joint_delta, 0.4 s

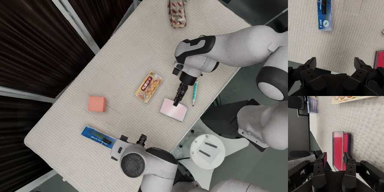R joints -3 24 5 -143 66 117 -121, 334 -64 47, -27 83 -49, 16 -47 -87, 40. L joints -138 42 127 -165 -43 127 -36, 322 225 177, 0 0 -100, 30 -95 0, 85. Camera 385 109 1190, 7 -7 -99, -74 -68 0

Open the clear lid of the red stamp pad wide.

R534377531431527529574499
